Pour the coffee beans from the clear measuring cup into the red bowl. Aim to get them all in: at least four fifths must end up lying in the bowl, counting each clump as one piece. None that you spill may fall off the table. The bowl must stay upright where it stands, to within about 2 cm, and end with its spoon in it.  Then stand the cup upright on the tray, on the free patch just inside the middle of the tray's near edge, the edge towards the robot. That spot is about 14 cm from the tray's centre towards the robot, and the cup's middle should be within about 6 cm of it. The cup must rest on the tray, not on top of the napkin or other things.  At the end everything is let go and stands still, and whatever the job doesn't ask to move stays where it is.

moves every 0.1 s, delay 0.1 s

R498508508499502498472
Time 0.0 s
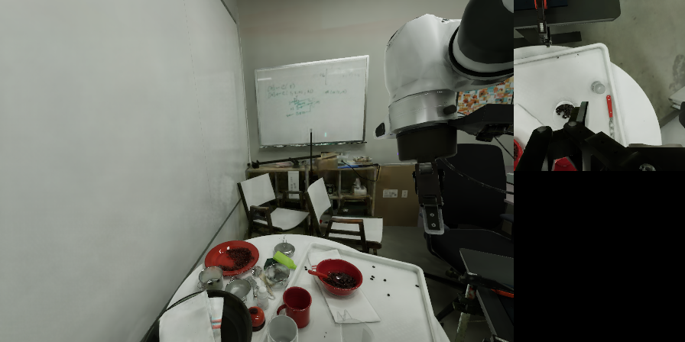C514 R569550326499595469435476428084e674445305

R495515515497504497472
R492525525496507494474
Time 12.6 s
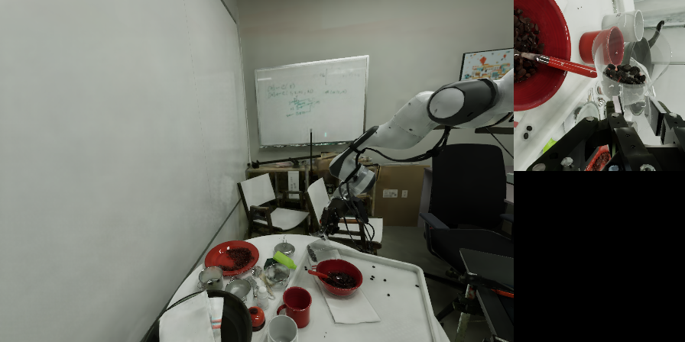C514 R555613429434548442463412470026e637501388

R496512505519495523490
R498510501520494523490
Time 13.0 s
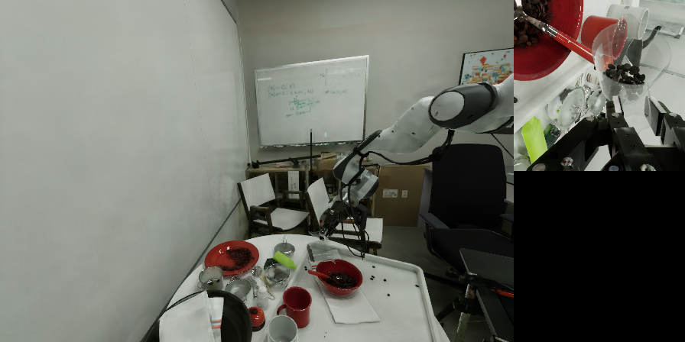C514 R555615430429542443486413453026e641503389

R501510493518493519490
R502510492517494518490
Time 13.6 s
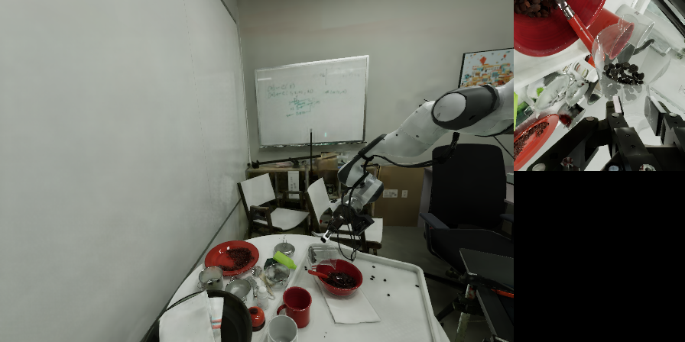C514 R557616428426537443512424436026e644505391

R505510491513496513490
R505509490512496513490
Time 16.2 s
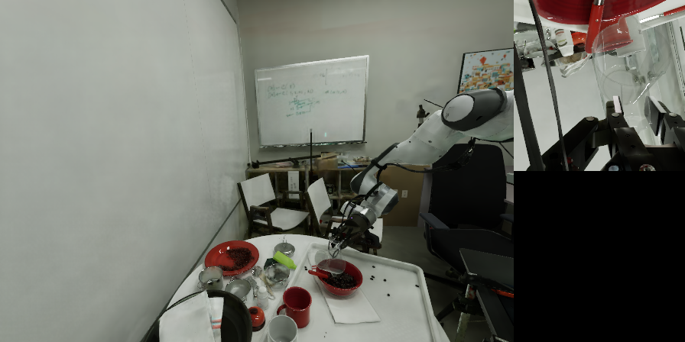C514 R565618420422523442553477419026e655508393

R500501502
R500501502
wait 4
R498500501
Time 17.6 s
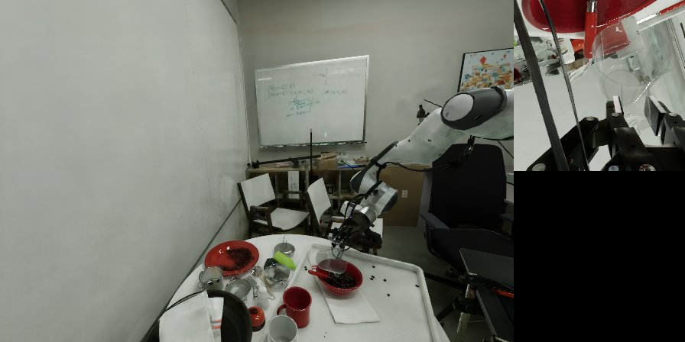C514 R565618420423527442547462420026e653506392

R511485483481502477490
R513485481480502476490
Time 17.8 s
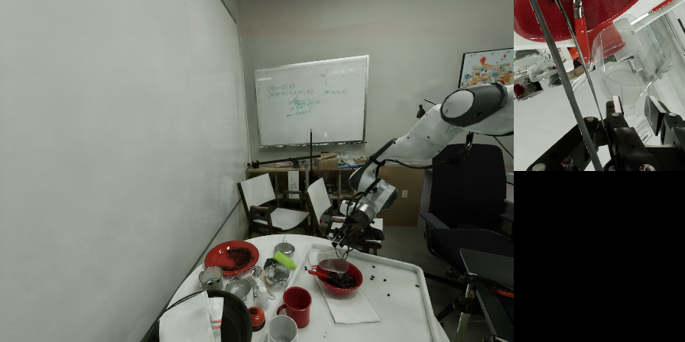C514 R566617420425530441542453423026e652504392

R515486479480503476490
R516487477480503476490
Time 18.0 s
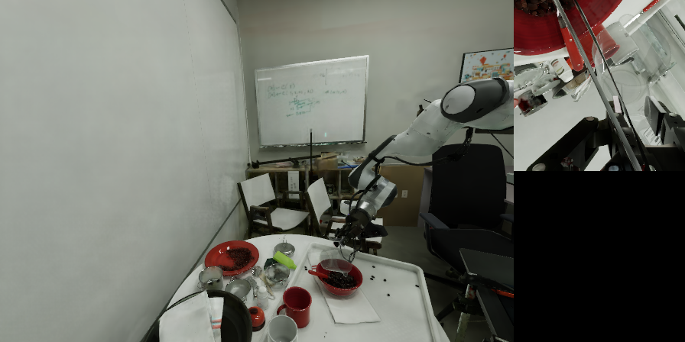C514 R567615418428533440533439427026e650500390

R518488475481503476490
R518489474481503475490
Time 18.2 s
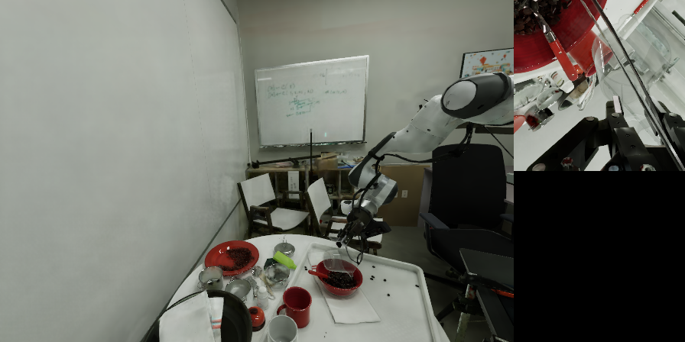C514 R569614416430536439523430432026e649497389

R519490473482503475490
R520491473482504475490
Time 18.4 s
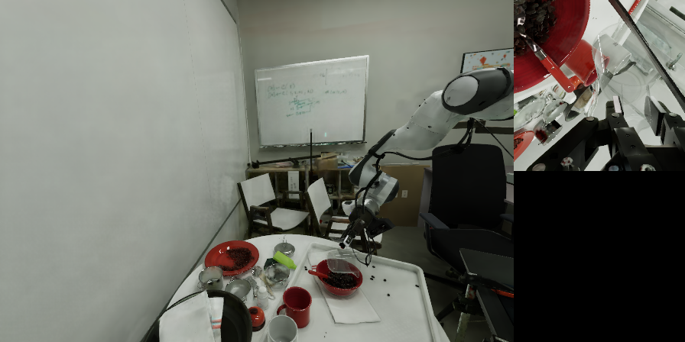C514 R571614414432538438513423438026e647494388

R521493472482504474490
R521494472483504474490
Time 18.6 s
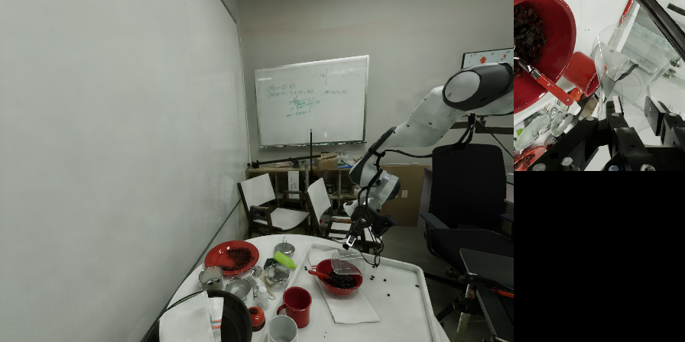C514 R573613411434541437502417445026e646491386

R521496472484505473490
R521497472484505473490
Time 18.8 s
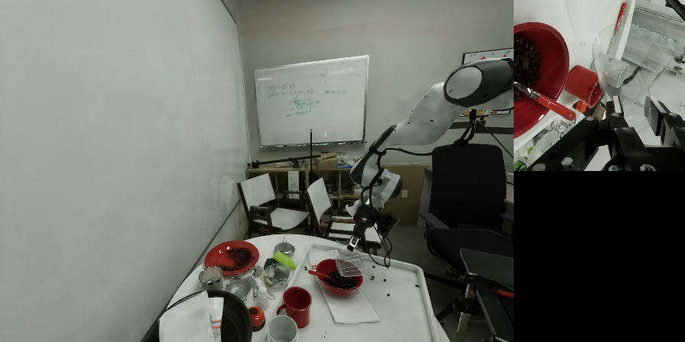C514 R575613408437543435491413452026e645488385

R521498473485506473490
R521500474486507472490
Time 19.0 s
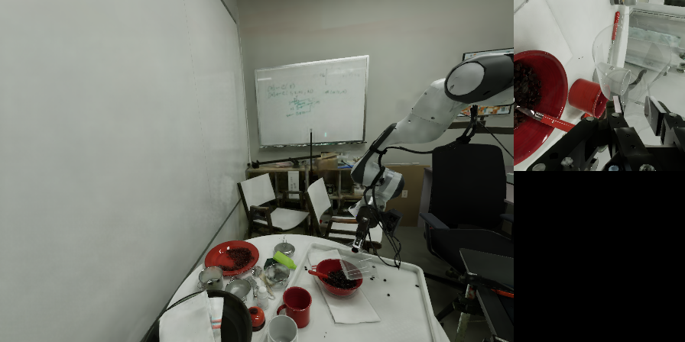C514 R578613405440545434479411459026e644486383

R521502474487507472490
R521503474487507472490
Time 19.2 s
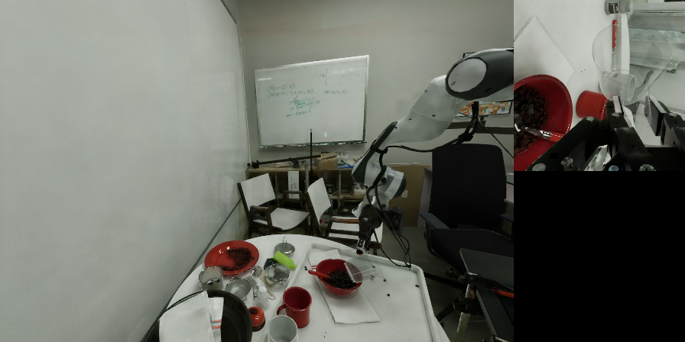C514 R580613402442548433466412466026e642484381

R520504474488508472490
R520505475488508472490
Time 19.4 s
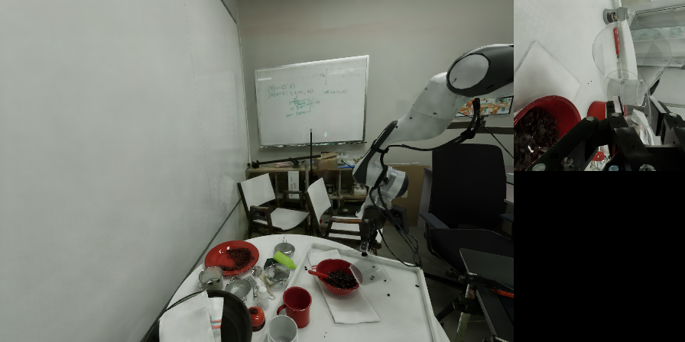C514 R582614399445550433454415474026e641482380

R520506476489509472490
R520507476489509472490
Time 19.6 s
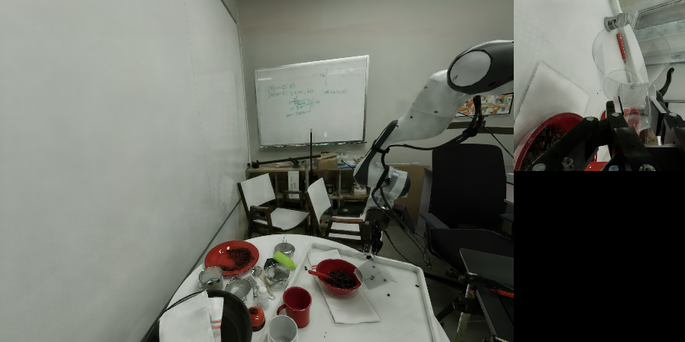C514 R585616397448553433443420481026e640480378

R519508477489510472490
R518508478490510472490
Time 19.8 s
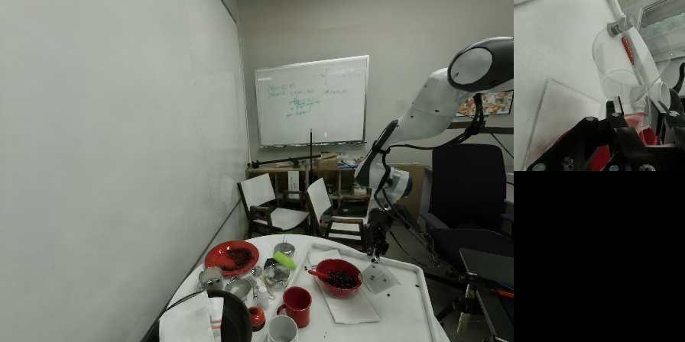C514 R587617394451555433433427489026e638479377

R518509479490511472490
R517509479491511472490
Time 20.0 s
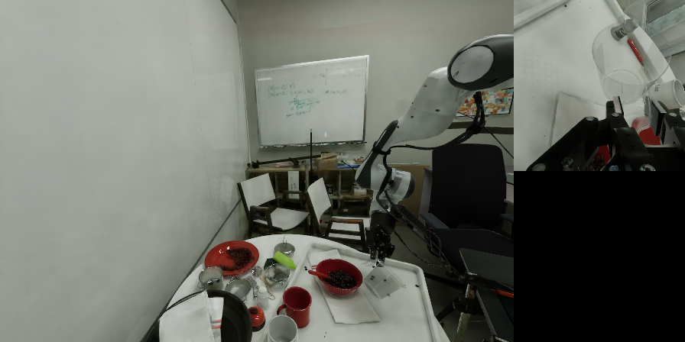C514 R589619392454558433424435497026e637478376

R517510480491512472490
R516510481492512472490
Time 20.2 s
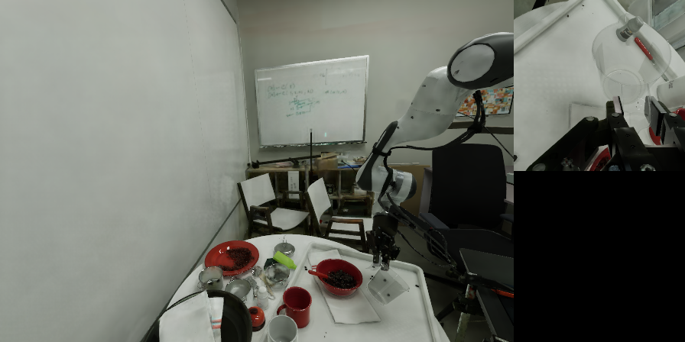C514 R591621390457561433417445504026e635478375

R515511482492512472490
R514511483493513472490
